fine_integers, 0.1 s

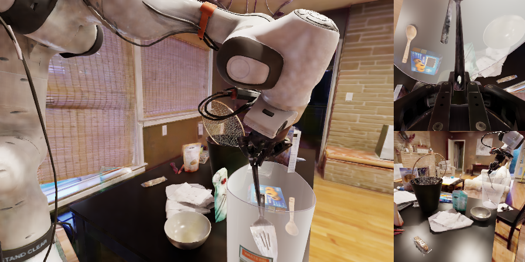R 462 -369 350, 38 40 -83, -74 67 -1, 18. Camera -6 -596 531, 71 68 -20, 70 -72 2
46200,-36930,34983,-10546,23614,3037,1799

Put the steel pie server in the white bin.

47197,-38325,31653,-8980,23560,2888,0
